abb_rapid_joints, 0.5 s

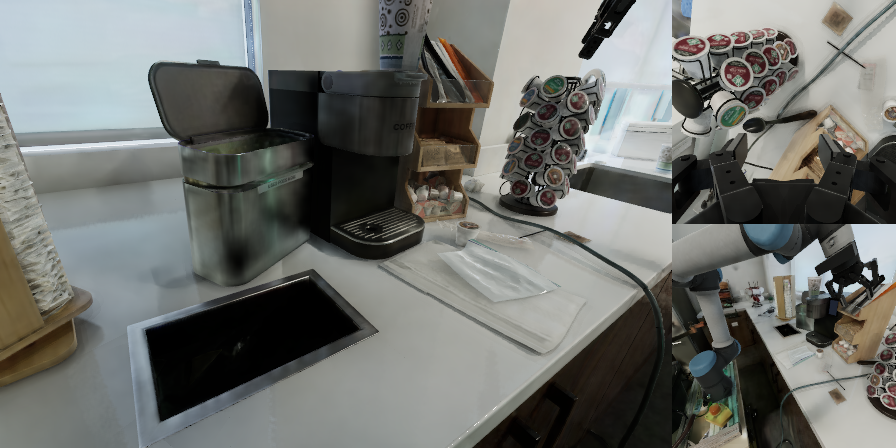R joints -223 -86 80 -112 -84 112, 569 -307 391, 41 -23 -88, -36 85 -39, 62. Camera 271 471 320, 74 -53 -41, -57 -82 4
MoveAbsJ [-222.9,-85.5,79.9,-111.9,-83.5,112.0], vmax, fine, tool0;
g_MoveTo 62.0;

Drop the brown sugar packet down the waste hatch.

MoveAbsJ [-225.5,-77.1,87.8,-115.0,-86.5,82.4], vmax, fine, tool0;
g_MoveTo 61.8;
